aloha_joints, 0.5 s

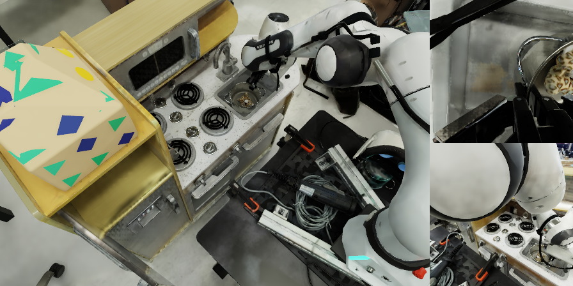R joints -30 78 7 -67 1 145 -40, 644 -271 -14, 4 13 -99, -19 97 12, 7. Camera 191 364 976, 33 -30 -89, -68 -74 0
[-0.530, 1.360, 0.128, -1.175, 0.014, 2.524, -0.705, 0.08]

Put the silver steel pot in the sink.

[-0.531, 1.381, 0.127, -1.150, 0.014, 2.523, -0.708, 0.29]
